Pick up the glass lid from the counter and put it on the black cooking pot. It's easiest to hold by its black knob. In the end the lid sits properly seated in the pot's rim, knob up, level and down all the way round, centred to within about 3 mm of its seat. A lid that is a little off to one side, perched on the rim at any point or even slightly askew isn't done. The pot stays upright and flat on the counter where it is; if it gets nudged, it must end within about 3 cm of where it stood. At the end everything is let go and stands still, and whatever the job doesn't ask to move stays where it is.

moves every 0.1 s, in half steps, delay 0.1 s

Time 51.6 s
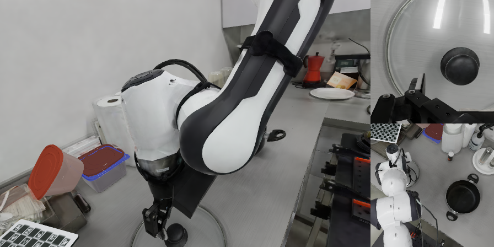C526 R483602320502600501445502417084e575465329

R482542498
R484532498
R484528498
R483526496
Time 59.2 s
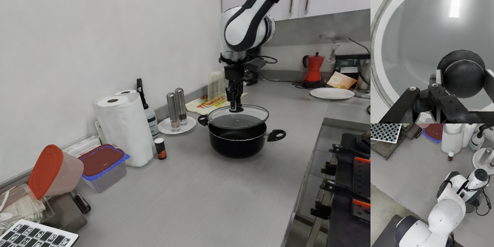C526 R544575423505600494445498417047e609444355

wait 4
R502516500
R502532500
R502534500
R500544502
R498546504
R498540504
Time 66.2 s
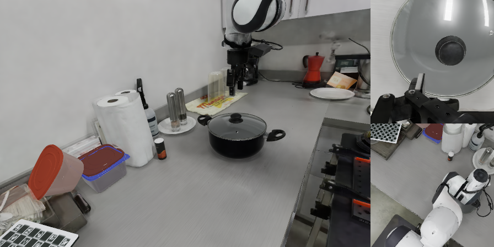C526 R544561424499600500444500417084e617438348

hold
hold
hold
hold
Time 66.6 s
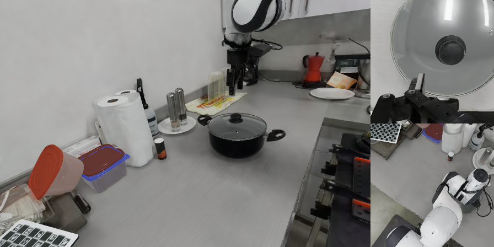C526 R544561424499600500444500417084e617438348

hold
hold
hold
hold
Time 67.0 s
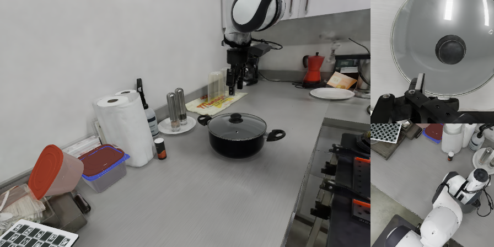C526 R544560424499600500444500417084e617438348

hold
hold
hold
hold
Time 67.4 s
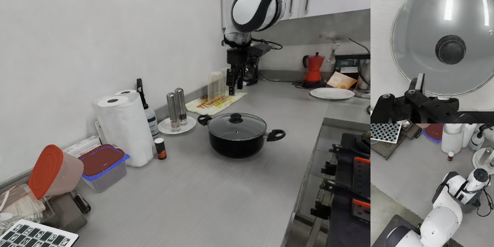C526 R544560424499600500444500417084e617438348

done
